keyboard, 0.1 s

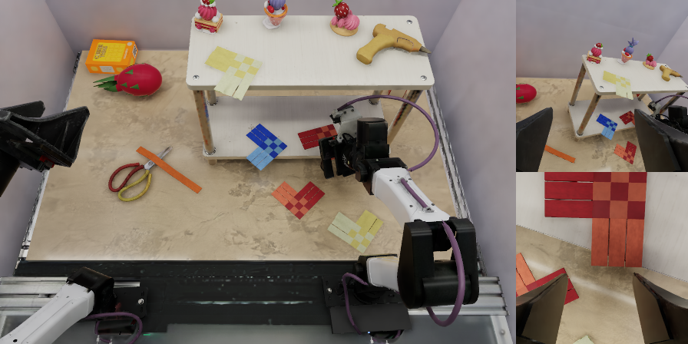R 211 871 486, -26 71 65, 94 3 34, 71. L -274 435 320, 31 -9 95, 88 -34 -32, 86. Camera 956, 1 89 46, 100 -1 0

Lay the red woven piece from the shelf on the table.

-
